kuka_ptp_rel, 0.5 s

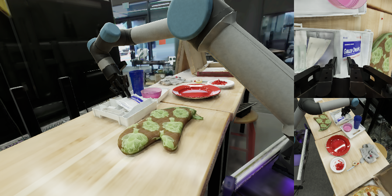R joints -161 -44 45 -59 -93 86, 574 332 73, -49 -23 -84, -77 -35 54, 22. Camera -61 573 280, 83 -46 -33, -52 -85 -10

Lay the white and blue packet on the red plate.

PTP_REL {A1 0.03, A2 -0.02, A3 0.11, A4 -0.11, A5 0.01, A6 0.02}
GRIP(21.6)
